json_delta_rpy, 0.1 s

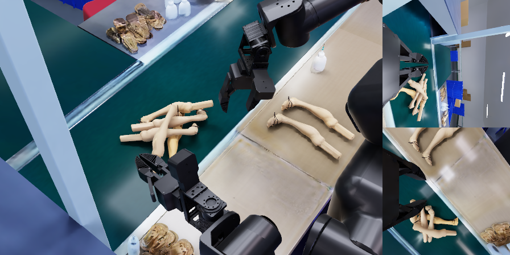R 450 -123 122, 8 12 -99, 64 76 14, 62. L 476 222 220, 96 -15 -22, -16 -99 -3, 5. Camera 26 593 1025, 41 -49 -77, -78 -63 -1

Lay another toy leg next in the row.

{"right": {"position": {"x": 8.5, "y": 6.1, "z": 0.4}, "rotation": {"roll": 0.3, "pitch": -0.2, "yaw": -2.1}}}
